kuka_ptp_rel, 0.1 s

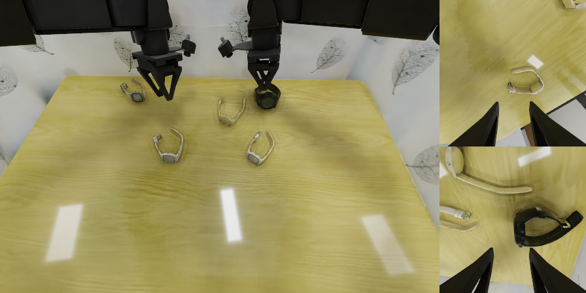R joints -86 15 105 -60 -95 32 89, 617 -90 94, -20 -17 -97, 96 -24 -15, 42. L joints 89 -29 -109 76 111 0 -87, 569 160 101, -40 -2 -92, -61 -74 28, 36. Torso joints 120. Base. Camera 219 24 443, 51 1 -86, 0 -100 -1

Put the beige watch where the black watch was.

R: GRIP(43.4)
L: GRIP(36.4)
SET_base({forward 4.8, left -0.8, turn_left 0.00})
